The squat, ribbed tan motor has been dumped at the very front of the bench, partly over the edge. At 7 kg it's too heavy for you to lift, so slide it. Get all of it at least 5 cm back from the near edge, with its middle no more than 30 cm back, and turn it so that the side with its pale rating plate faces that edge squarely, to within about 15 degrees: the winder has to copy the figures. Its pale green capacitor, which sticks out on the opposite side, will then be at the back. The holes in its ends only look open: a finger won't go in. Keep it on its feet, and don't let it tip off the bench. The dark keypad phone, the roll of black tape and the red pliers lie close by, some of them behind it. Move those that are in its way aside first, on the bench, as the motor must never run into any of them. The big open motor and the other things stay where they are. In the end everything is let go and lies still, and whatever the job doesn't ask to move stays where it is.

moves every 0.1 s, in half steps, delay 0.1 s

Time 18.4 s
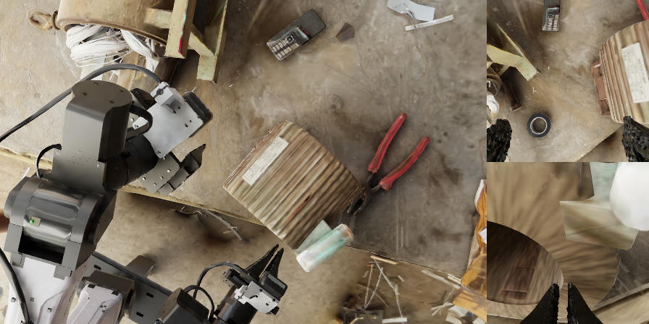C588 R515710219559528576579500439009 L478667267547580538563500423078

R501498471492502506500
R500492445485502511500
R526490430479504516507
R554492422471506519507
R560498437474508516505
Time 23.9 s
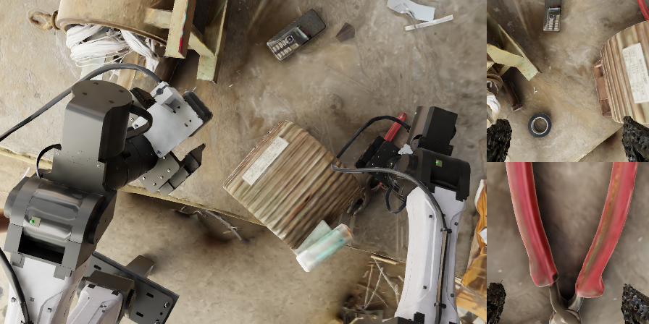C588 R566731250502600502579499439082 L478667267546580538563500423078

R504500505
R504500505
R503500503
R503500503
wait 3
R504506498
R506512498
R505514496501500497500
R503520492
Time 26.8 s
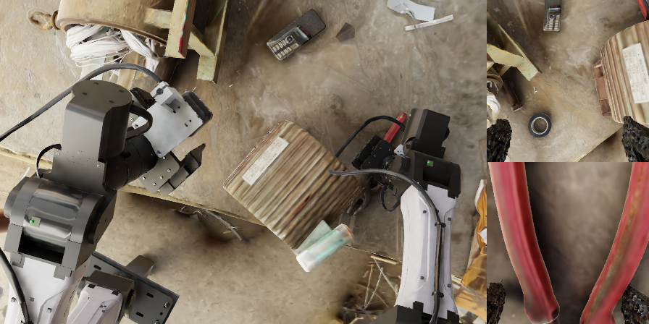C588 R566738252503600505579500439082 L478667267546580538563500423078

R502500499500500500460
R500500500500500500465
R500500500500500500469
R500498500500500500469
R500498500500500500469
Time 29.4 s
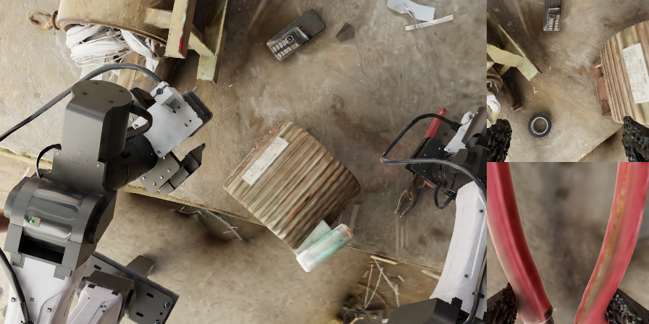C588 R588735252504600505582499443062 L478667267546580538563500423078

R500520496
R499518494
R502512495
R503504497
R503502497
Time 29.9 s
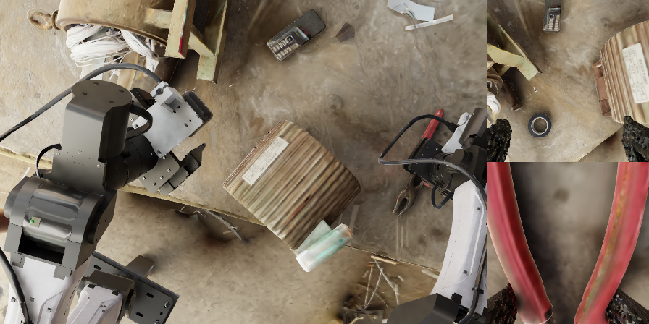C588 R588738252504600504582499443062 L478667267546580538563500423078

R501500497
R501502497
R501500497
R501500497
R501502497
R501502497501498502521
R501500497501498502521
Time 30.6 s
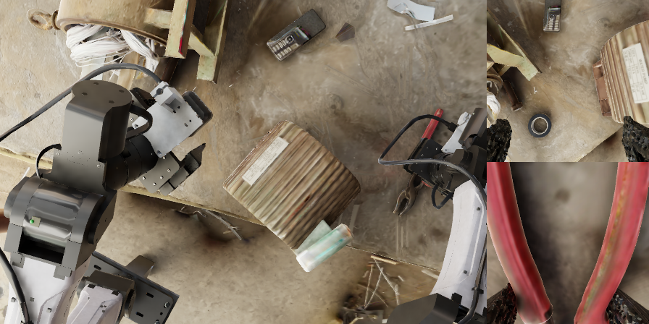C588 R588738252504600504583500444063 L478667267546580538563500423078

R501502497501500502518
R500502491
R500502491
R500502491
R497474488507502495500
R495446483513504490500
R483416460524506481494
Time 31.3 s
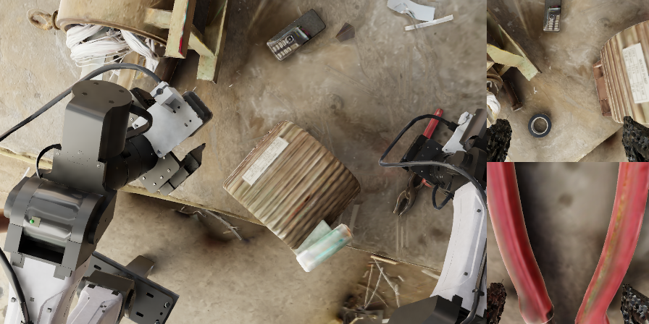C588 R587737252504600507583501445081 L478667267546580538563500423078

R474388450536510471494
R472386451542510466484
R477400462543512464487
R479428468540512465493
R488458481526510474500
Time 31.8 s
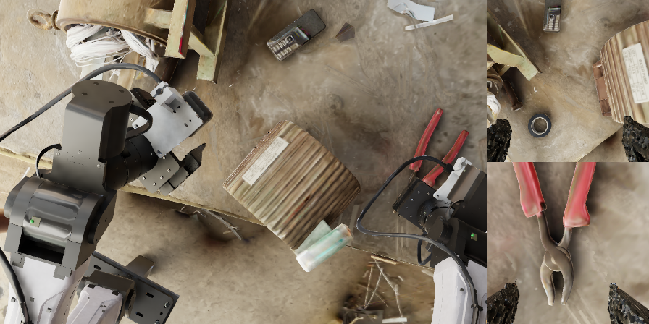C588 R580725236514597522582501443064 L478667267546580538563500423078

R488460477526512475488
R488452472529514472488
R474448450531514471493
R486444473528512475500
R490444476530512474488
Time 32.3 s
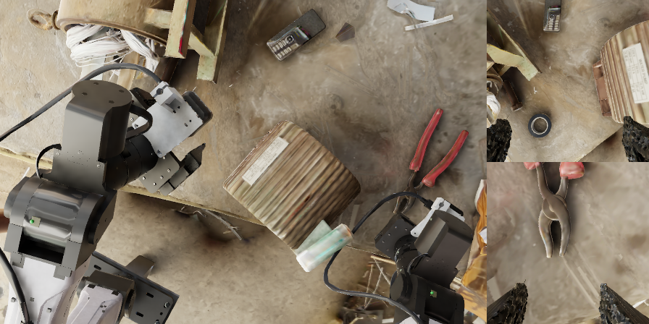C588 R572722225524592532581500441052 L478667267546580538563500423078

R488450468530514474488
R474454444530514474494
R487454464525514478500
R485450471529516477487
R477456466530516474487
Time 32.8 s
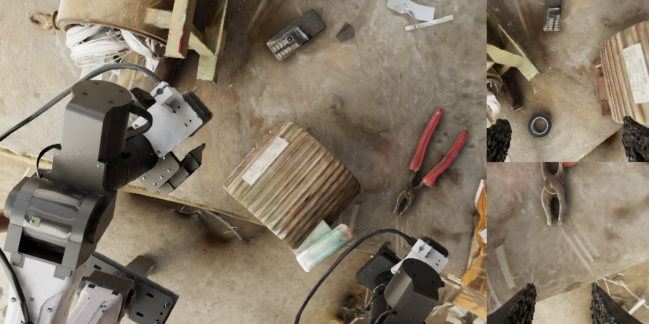C588 R566717215534584543579500439038 L478667267546580538563500423078

R463460449532516473493
R457454451535518474491
R457456456535522474491
R461470456527524477495
R460480454522524480500
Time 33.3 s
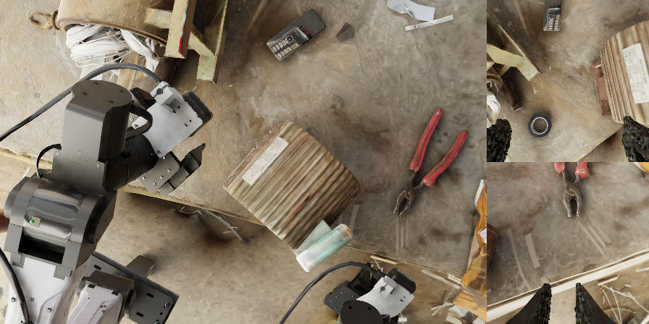C588 R553712208542569559581501442020 L478667267546580538563500423078

R462480458520526480500
R471480464518524481500
R472480471520526480494
R467478479524526481494
R470474487524522481500
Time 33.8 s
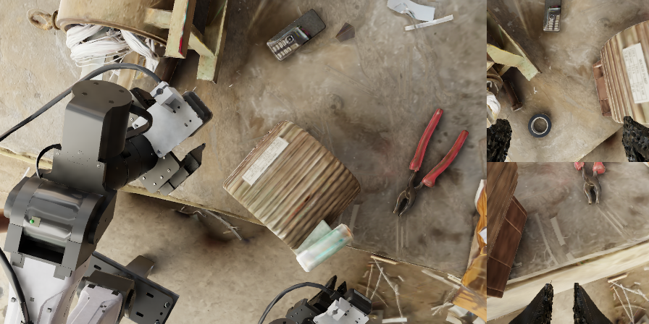C588 R538712203546562563581499442016 L478667267546580538564500423078

R462460499532520484500
R457456506536520487500
R457454508534516488500
R452458510534512488495
R449458509535510485495
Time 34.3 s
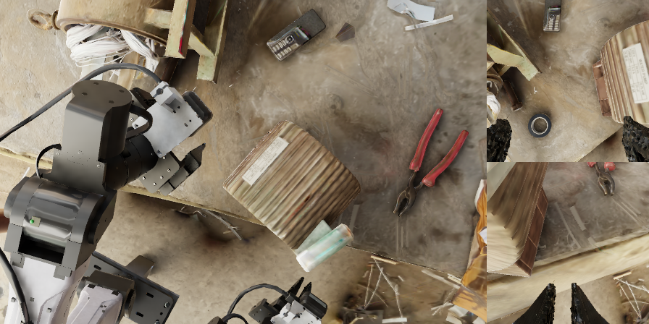C588 R525714203553555565579496439013 L478667267546580538564500423078

R453458512532506484500
R463462525531502482500
R480462535533502481500
R483464540531498480500
R485464535527496482500
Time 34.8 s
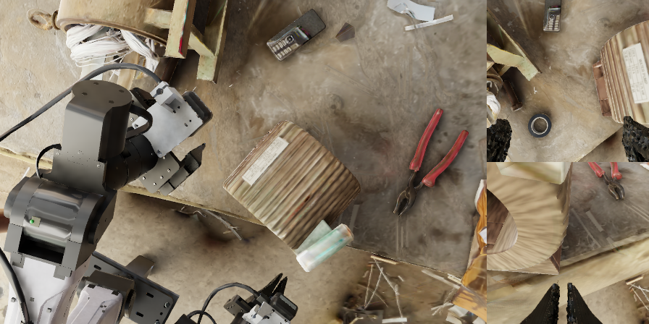C588 R516715206558545568577497436009 L478667267546580538564500423078

R490464537528496488500
R493464540526496489500
R495468539523496488500
R497470534520494485500
R497474529516494482500
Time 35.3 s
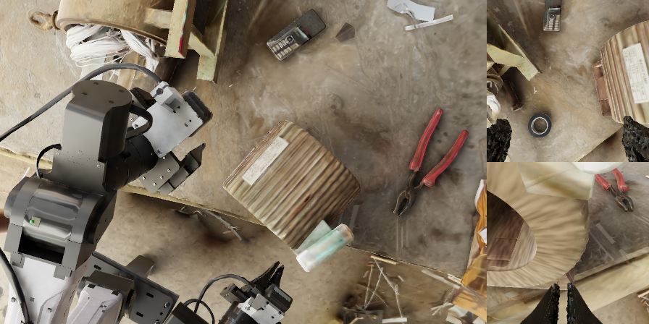C588 R515714211558539571577502436009 L478667267546580538564500423078

R503476527514494481500
R504478524514496481500
R506478519514496481500
R504476514513496484500
R505476507513498484500
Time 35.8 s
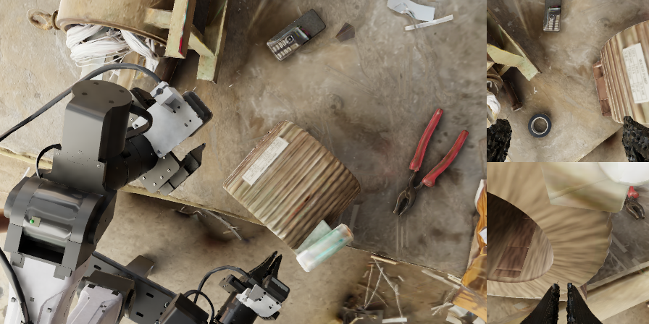C588 R514715215557536574578502438009 L478667267546580538564500423078

R506474504511498484500
R508474503511500484500
R507476501511500484500
R507478501510500487500
R506482499509500490500
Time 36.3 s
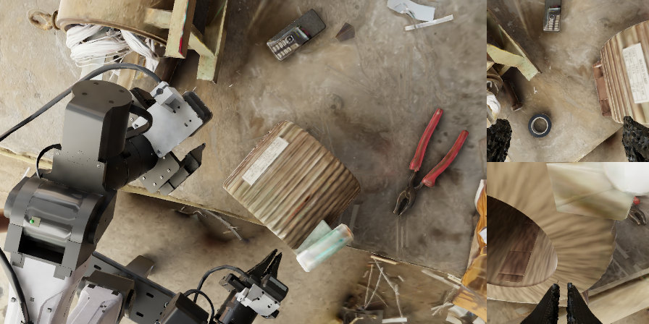C588 R514714216558533575579502439009 L478667267546580538564500423078

R504488498505500491500
R502494499
hold
hold
hold
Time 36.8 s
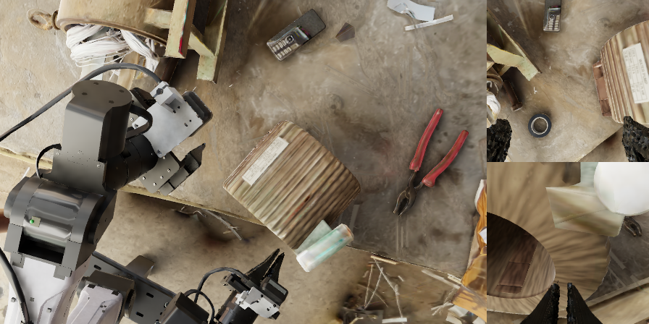C588 R515711217559528576579501438009 L478667267546580538564500423078

hold
R507504501
R513508510496500500500
R515510515
R512508523
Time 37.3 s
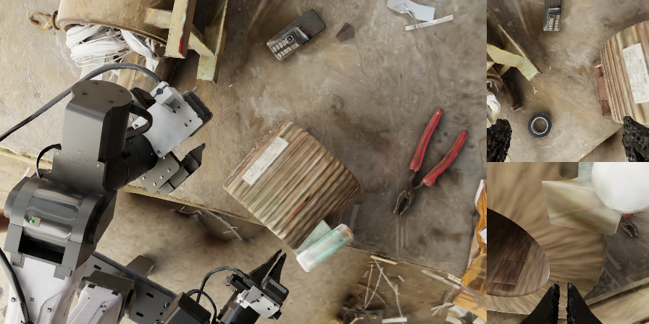C588 R517713216560527575579496438009 L478667267546580538564500423078

R508488529509500507500
R505470533518500507500
R507458532526502509500
R516450537532506508500
R520442541537512510500
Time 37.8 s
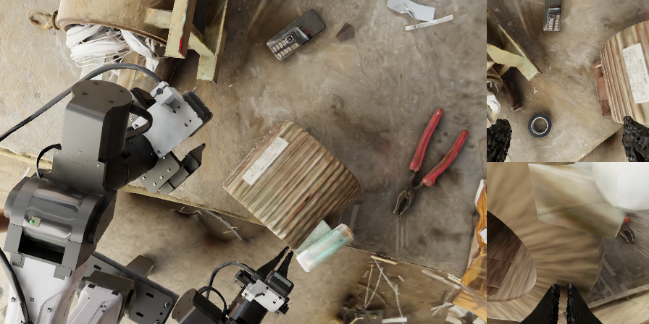C588 R520714217560526576580490441009 L478667267546580538564500423078

R525432543540514513500
R525430543543514518500
R529424546548514525500
R530424550548508529500
R535412566554506540500
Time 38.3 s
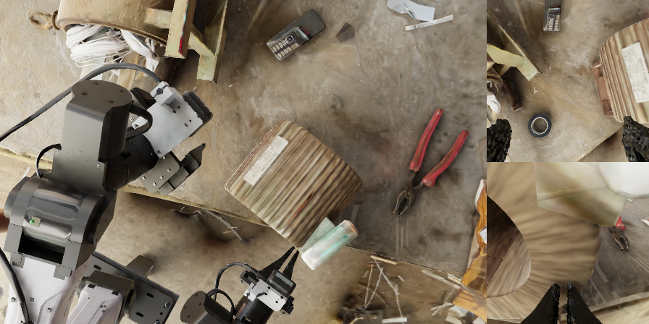C588 R522716217560522577580483442009 L478667267546580538564500423078

R532406569557498545500
R526404576554490549500
R522398580555482550500
R520392592560484557500
R515384594564484557500
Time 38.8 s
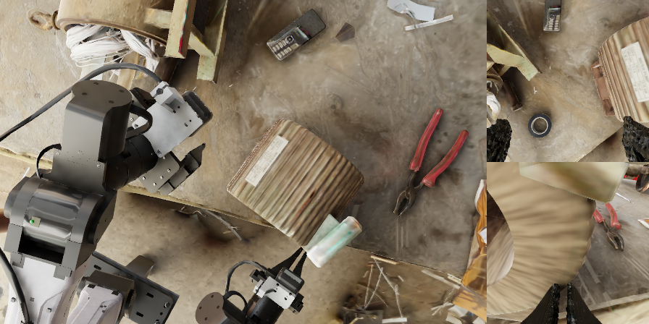C588 R528718217559524577581481444008 L478667267546580538564500423078

R500382590562478547500
R486386584557472541500
R479384588558472543500
R479386588560474542500
R468390582555468535500
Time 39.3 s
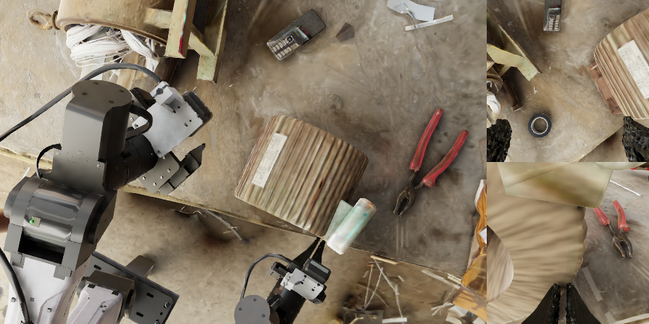C588 R535718221555527579583487446008 L478667267546580538564500423078

R465384589559470540500
R464386588558470538500
R458382588561472539500
R458382590563472540500
R459390581556468533500
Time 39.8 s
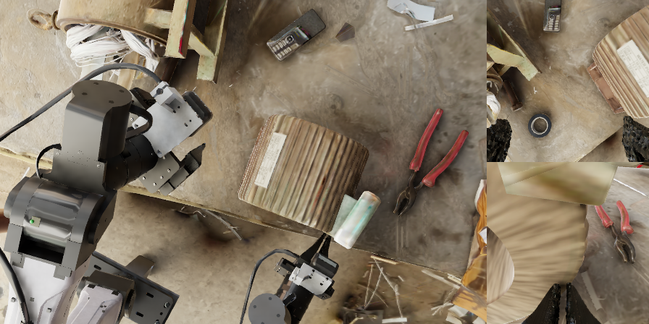C588 R537718224552529580585488449008 L478667267546580538564500423078

R460392585555460531500
R461392582552454530500
R461394582549448527500
R453390592551446528500
R457388591553452527500
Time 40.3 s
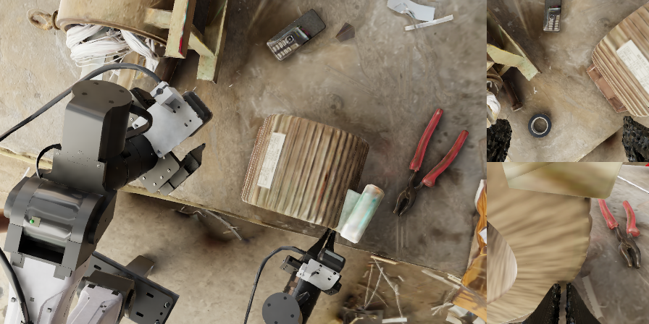C588 R540719226547531583588490454008 L478667267546580538564500423078

R444386583553458523500
R440380583556458524500
R444386572553466521500
R439378576558464523500
R440374578558466523500
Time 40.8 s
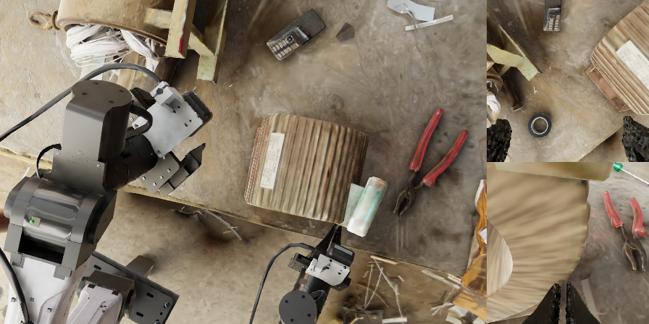C588 R541720228542533585590492458007 L478667267546580538564500423078

R445382570554470520500
R445384570553470521500
R445382570553470521500
R445384570553470521500
R445384570553470521500
R445382570553470521500
R500500500500500500500
hold
R498496501
R493490505506496504500
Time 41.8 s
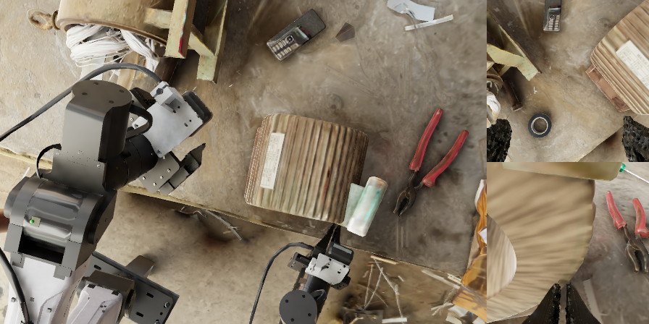C588 R541721227544535583590489457007 L478667267546580538564500423078

R491482508509496505500
R490480511511496506500
R490478511511494506500
R489476514514494507500
R489476514514494507500
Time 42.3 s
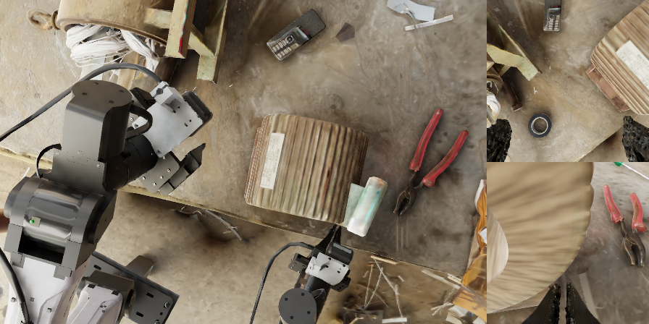C588 R542722226544536582589487457007 L478667267546580538564500423078

R484470509522492516500
R479466502528492525500
R473452503526478524500
R465438509524464520500
R463434520521454513500
R463450520512448503500
